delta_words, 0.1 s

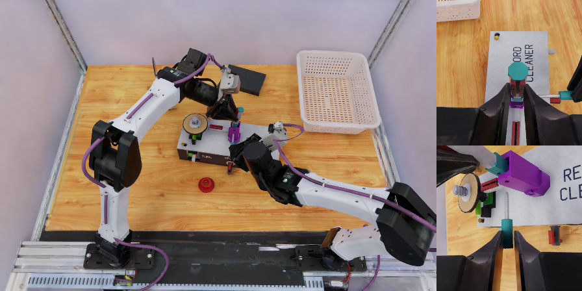R 51 806 454, -26 41 88, 71 69 -11, 12. L 52 758 538, 90 42 -15, -16 0 -99, 16. Camera 974, 0 87 50, 100 0 0

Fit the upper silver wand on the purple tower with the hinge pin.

R right 0 tipaway 0 close 12 L down 10 tipnear 1 close 16
